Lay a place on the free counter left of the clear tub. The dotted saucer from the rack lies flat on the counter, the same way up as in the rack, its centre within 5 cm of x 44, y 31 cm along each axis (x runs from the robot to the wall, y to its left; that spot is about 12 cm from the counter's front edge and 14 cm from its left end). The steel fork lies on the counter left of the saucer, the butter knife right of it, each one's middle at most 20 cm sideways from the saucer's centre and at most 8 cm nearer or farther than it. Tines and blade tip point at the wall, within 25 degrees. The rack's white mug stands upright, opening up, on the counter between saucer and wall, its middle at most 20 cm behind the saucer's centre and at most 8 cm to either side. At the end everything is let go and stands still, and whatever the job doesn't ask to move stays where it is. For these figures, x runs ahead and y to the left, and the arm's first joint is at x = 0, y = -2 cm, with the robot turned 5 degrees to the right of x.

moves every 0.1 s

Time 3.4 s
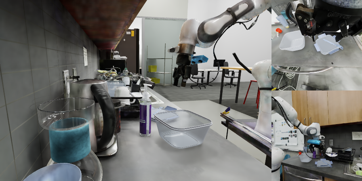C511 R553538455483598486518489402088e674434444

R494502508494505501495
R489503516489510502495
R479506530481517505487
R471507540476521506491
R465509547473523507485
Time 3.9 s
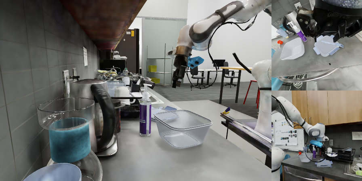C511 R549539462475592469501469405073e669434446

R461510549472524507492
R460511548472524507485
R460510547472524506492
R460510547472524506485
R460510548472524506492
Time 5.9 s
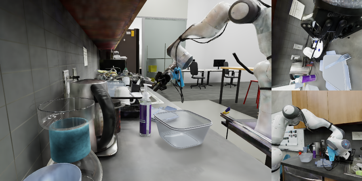C511 R524545496431549446466413465036e627444453

hold
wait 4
R491507493
R483513487500501500500
R476520481
R472525480
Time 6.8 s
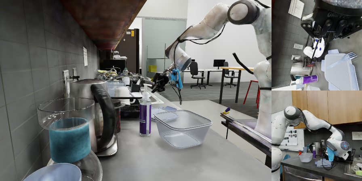C511 R520548492431546445466411468036e624445453

R474525483503501499500
R476522486504501499500
R485515493504501500500
R492509499504501500500
R497505503504501500500
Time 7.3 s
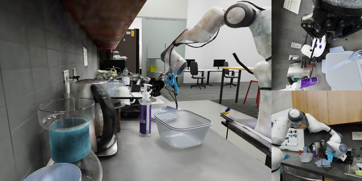C511 R513553487431547444465412469036e619448451

R499503504504501500500
R500502504504501500500
R500503504504501500500
R500502502504500500500
hold
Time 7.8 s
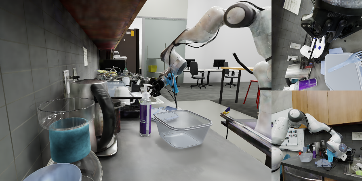C511 R513554488431548446465412467036e619449451

R501500498502500501465
R501499498501500501465
R502499499500500500468
R503499500500500500477
R503499500500500500486
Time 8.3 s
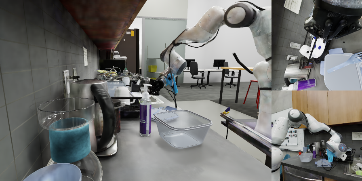C511 R512554488431549447465413466004e619449451

R503499499
R503500499
R503500499
R503500499
R503500499
R502500499
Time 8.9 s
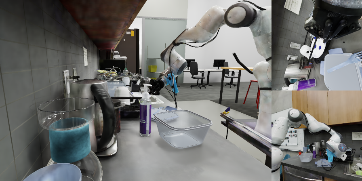C511 R513554488431549447465413466003e619448451

hold
hold
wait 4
R503495498497501496498
R507490497495502492498
R526488497495502491498
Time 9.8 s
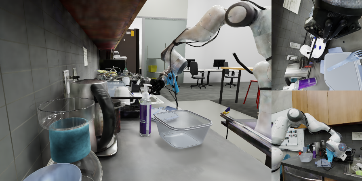C511 R514554487432549446463413467003e620448451

R542488498495503492498
R558489499496503495498
R567490498496503498498
R567478488497503499498
R563465479498502501498
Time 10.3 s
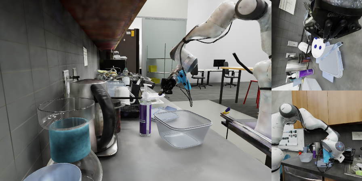C511 R535553487436554446455416469003e634440451

R548457474498501503498
R534452473498502504498
R519462482497503503498
R509473490498503502498
R502484497498503500498
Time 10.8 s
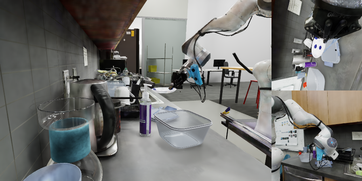C511 R547543479434552445459414469003e657434451

R498491502498502499498
R496493504
R495493505
R495493506
R495493505
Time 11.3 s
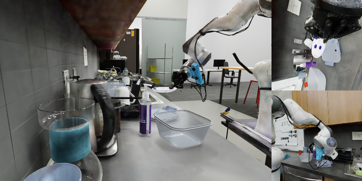C511 R547542479434551445457414471003e659434451

R496495504
R498497502
hold
hold
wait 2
R502500485501498500498
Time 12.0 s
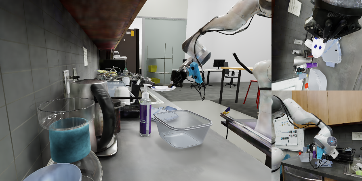C511 R546541480434551446457414471003e659434451

R503500470501496500498
R506499446502492501498
R509499427502490501498
R513498414503489502498
R516497410502488502498
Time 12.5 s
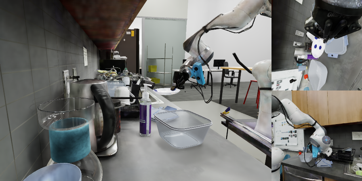C511 R546541458441553439461416463003e665434449

R519497410502489502498
R520497412501490502498
R522498414500492502498
R523498414499493502498
R524499415499493501498
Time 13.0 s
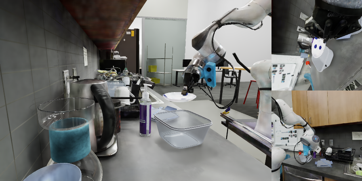C511 R551540427450554433468416456003e675434448

R525500416499493501498
R524501417499493501498
R524501417499493500498
R523502417499492500498
R522503418499492500498
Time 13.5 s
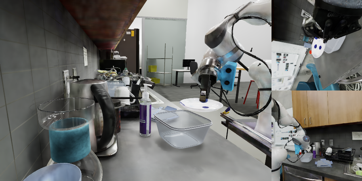C511 R560539390459553426474415453003e678434447

R521507419500492501498
R520513420501492501498
R516529425503493500498
R512544429504494499498
R507566446506496498498
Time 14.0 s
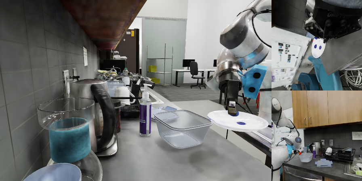C511 R570541363466553422478415452003e673433443

R502583461508497498498
R497584477508499498498
R494579486507500498498
R492561491505500499498
R492544492
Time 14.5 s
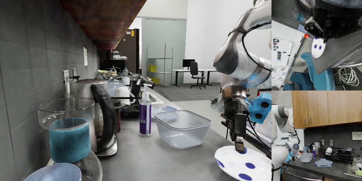C511 R573566354470561427476421444003e651434428

R493526493
R494514495
R495507496498500503498
R497506498
R497506499
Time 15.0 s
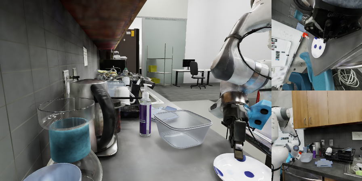C511 R571572352470561427476421444003e645436424

R498506500
R497505501
R498504502
R498503502
R499503502
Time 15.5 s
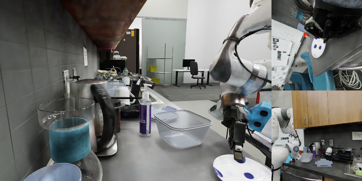C511 R571572352469559426478419445003e644436424

R500503502
R501503502
R501503502
R501503502
R501503502
R501502502
R501502502
R501502502
R501502502
R501502502
R501500501
R501499501
R501498500501500499514
R500498500
R500496499501500499507
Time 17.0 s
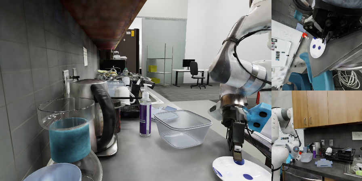C511 R571574353469561427477421444015e643437423

R499493496
R499490495
R499489494499499500505
R502485503499499500509
R507482513499499500507
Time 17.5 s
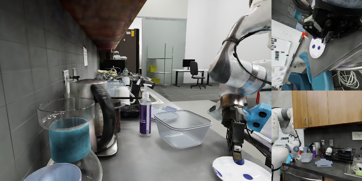C511 R571574353469561427477421443019e644436424

R507461518
R507441521
R503421519498501500500
R500408517498502500500
R496415526500504498500
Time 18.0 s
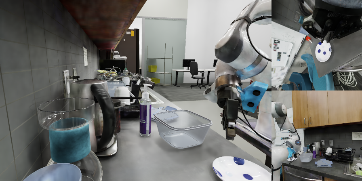C511 R567555359470563428476422442020e658433433

R495429535502505496500
R492451550504507492504
R489468561506509489500
R485479571508510487506
R483484575508510484500
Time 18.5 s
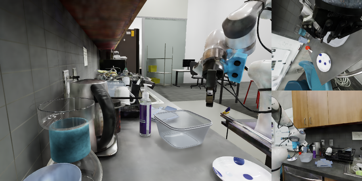C511 R557537380468572438464431438026e674433443

R482485577509511483500
R478484577510512484500
R475484577511513485500
R474485576512513487500
R473488577514514489500
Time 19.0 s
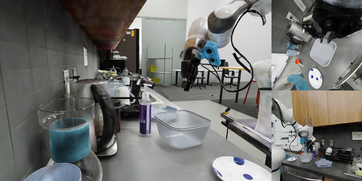C511 R546530413469585457444447436027e676434440

R472491577515516490500
R472493577516517492500
R472494577518518494500
R472495578520519497500
R471495579521520500500
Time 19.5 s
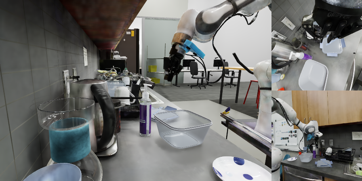C511 R535526442466592483429463440027e670433438

R470496579522521503500
R470497580523522504500
R469497580524522505500
R468497580523522505500
R468497579522521506500
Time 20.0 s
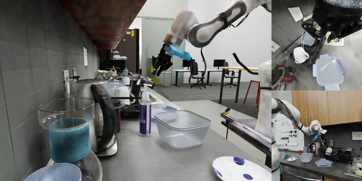C511 R523522478460587527415475453027e659433437

R468497578522521506500
R468497577521520506500
R467497575521520506500
R471498563517517505500
R477498553514515504500
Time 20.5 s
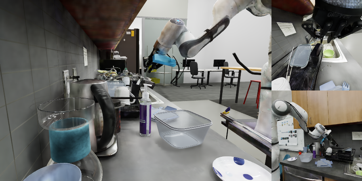C511 R514520503461573556409478466027e646435443

R485498533509510502500
R492498519505507500500
R499498510503505499500
R502498506502504498500
R504499504502503498500
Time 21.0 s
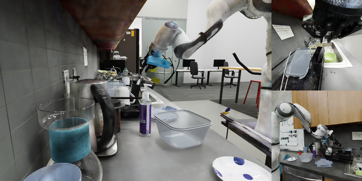C511 R509519511463569562407477471027e640437447

R505501503502503498500
R504501502502502498500
R503501502
R501501502
hold
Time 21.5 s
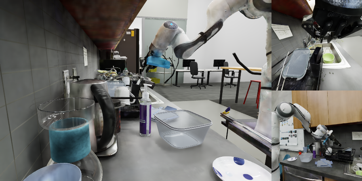C511 R510519511466568565406479472027e640437446

hold
hold
hold
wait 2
R496512504
R491524508500501501500
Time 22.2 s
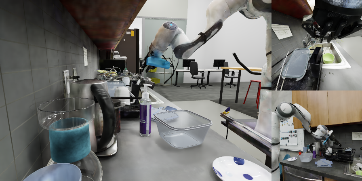C511 R510520512466568565406480473027e639438447

R487533514
R483538518
R482533520
R482526521
R486515514498498502500
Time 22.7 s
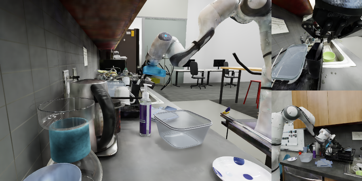C511 R506532518468568566405480475027e631441452

R490507508498498502500
R493501502499498502500
R496499500499498502500
R497499499
R498500499
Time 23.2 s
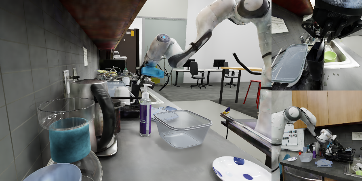C511 R504533520467568565406479474027e629443453

hold
hold
R500501498500499500473
R501501497500499499473
R501501498500499499476
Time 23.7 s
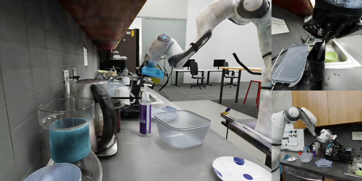C511 R504533520466568565406478473010e629443453

R502501499500500499486
R502501500500500499495
R502501500
R502501500
R502501500
R502501500
R502501500
R502501500
R502501499
R502501499
R502501499
R502501499
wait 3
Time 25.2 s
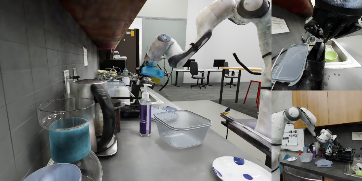C511 R504533520466568565406479473003e629443453

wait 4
R503492504
R505484509
R508472517
R510460524
R513448532
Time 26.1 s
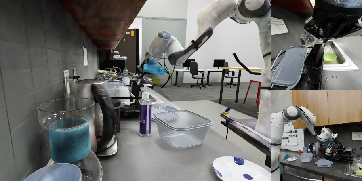C511 R506528523467570564406480473003e632441453

R514440536
R513436538
R511436538
R507444533
R505454529
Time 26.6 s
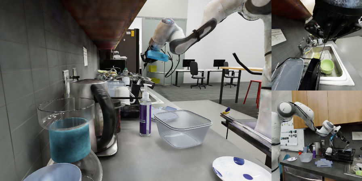C511 R512511534467570564406479474003e639438451

R501469520
R497480514
R494486509
R493488507
R493488507
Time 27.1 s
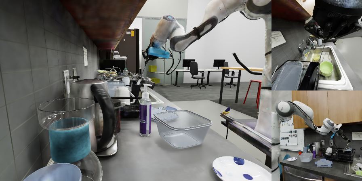C511 R514506537467570564406480473003e641438451

R493488507
R494490507
R494493506
R495498504
R496501502
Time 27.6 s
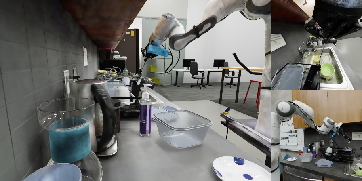C511 R513502539466568565406479473003e640438451

R497503500
R498502499
hold
hold
hold
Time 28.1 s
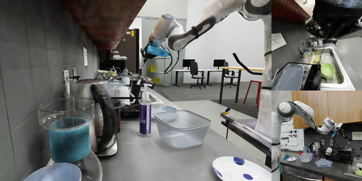C511 R512503539466568565406479473003e640438451

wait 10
R509498486498496498497
R517497473497491496497
R530495451494484493497
R542493433492478491497
R547494420491475490497
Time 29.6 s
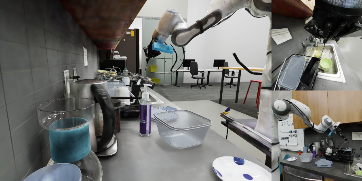C511 R517502526463576554410484461003e647435446

R549496413491473490497
R545504410491473489497
R540511409491474489497
R532517412491474489497
R526521414491475490497
